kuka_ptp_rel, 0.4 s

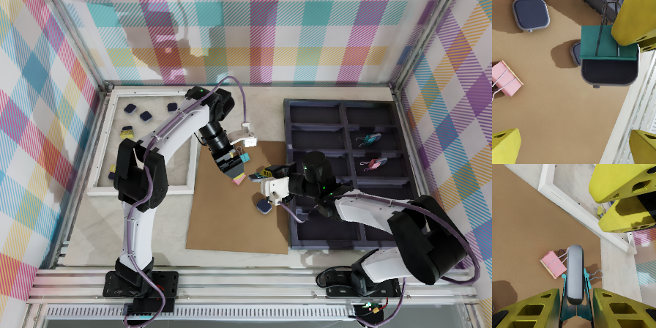R joints 33 80 29 23 -29 -67, 272 -38 132, 40 82 -42, 69 4 72, 21. L joints -28 120 108 -84 30 38, 296 49 148, -32 -39 -86, -83 -33 46, 76. Camera -167 10 960, 51 0 -86, 0 -100 -1

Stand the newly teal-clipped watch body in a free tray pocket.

R: PTP_REL {A1 -3.42, A2 -11.57, A3 0.93, A4 -21.21, A5 13.94, A6 27.85}
R: GRIP(8.4)
L: PTP_REL {A1 -9.90, A2 7.10, A3 6.41, A4 5.02, A5 -27.03, A6 20.96}
L: GRIP(75.4)
